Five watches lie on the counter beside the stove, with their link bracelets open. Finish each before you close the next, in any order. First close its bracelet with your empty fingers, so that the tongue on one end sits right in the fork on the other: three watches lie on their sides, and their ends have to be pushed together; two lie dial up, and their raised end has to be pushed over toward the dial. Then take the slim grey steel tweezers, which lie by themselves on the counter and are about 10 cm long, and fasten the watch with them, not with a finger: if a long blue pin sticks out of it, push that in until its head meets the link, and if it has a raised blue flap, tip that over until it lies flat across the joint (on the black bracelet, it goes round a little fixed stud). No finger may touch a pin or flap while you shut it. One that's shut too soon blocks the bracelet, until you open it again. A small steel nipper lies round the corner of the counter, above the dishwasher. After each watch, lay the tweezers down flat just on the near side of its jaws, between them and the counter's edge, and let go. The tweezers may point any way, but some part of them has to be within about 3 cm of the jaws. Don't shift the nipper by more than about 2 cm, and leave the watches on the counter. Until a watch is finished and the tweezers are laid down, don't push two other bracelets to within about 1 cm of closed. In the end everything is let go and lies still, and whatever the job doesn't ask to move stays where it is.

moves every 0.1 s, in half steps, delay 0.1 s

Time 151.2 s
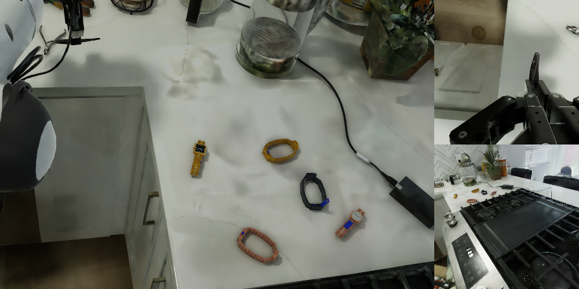C550 R468689454506600499467503594009e454616334

R658496397492456493491
R654494397492456493491
R654494397494456494491
R654494399494454494491
R654496401496454494491
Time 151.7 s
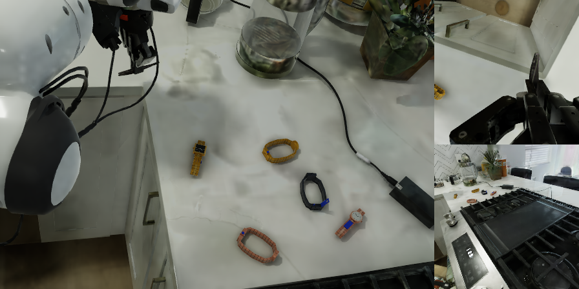C550 R498689442512599497449509585009e462609327

R654496401496456494491
R651496403496456494491
R649496404498456494491
R649494408498456494491
R649494408498456494491
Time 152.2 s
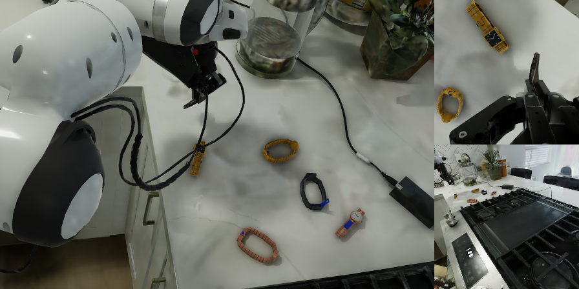C550 R531689428519598498431514571009e470605320

R651494411499456492491
R651496413501456492491
R651496415501456492491
R648502418502456494491
R648510422502456494491
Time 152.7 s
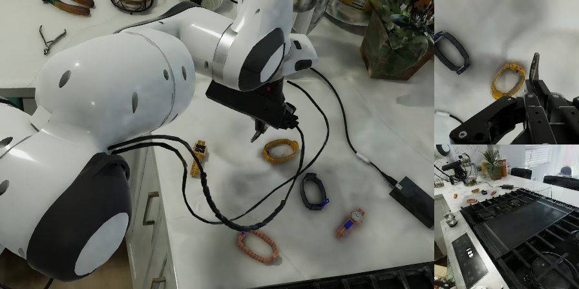C550 R564689414525597503418520553009e478604315

R647526430504456496491
R645542438506458496491
R632552451506462498491
R619554464506466498491
R592546481508472501491
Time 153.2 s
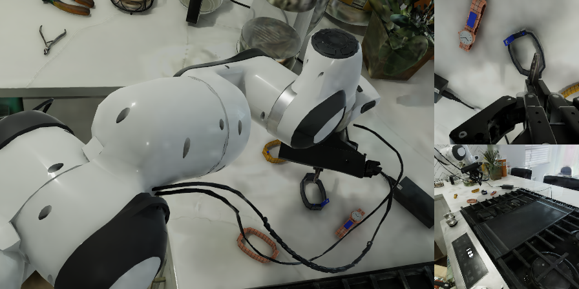C550 R596693396530595509409526531009e489607311

R569536493508476501491
R540520505508482501491
R517506513508488503491
R503498516508490503491
R497494516508492505491
